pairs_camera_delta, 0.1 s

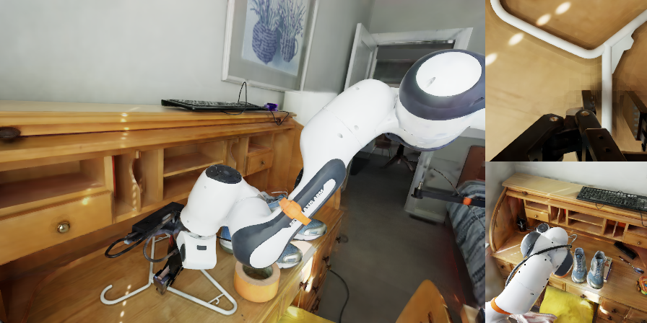R -187 300 576, -45 82 36, 36 -20 91, 30. Camera 473, 9 -96 -26

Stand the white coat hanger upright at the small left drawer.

position x=-6 y=+4 z=+5 rotation rx=+1.3 ry=-0.6 rz=+0.7 grip=-1
